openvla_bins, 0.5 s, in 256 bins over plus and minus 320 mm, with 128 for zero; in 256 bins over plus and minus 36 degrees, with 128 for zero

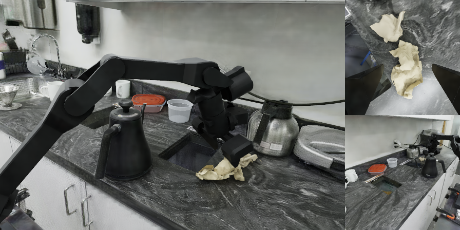R 139 106 576, 32 81 49, 39 36 -85, 86. Camera 372, 7 -93 -36

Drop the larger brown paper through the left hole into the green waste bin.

130 135 132 126 126 131 255
